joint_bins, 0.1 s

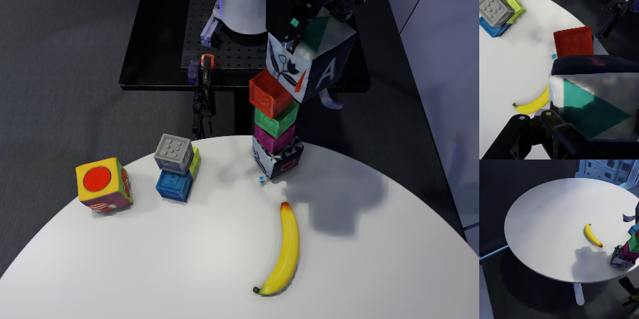R joints 12 -31 -2 -154 -3 125 -22, 369 64 336, 4 -2 -100, -58 82 -4, 68. Camera 673 -19 615, -45 -1 -89, -2 100 0

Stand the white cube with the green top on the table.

130 136 131 133 129 131 131 80
